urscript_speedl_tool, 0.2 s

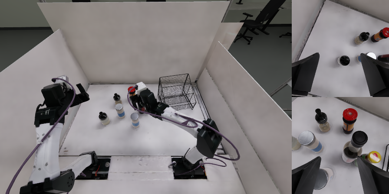R -55 614 477, -49 40 78, 84 -2 54, 79. L -394 507 415, -18 45 87, 94 -17 29, 92. Camera 850, -1 77 63, 100 1 0

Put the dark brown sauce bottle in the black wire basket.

speedl(in_tool([0.005, 0.013, 0.006, -0.19, 0.13, 0.05]), a=5) # right
rq_move(41) # right
speedl(in_tool([-0.001, -0.208, -0.037, 0.30, 0.03, 0.23]), a=5) # left
rq_move(0) # left
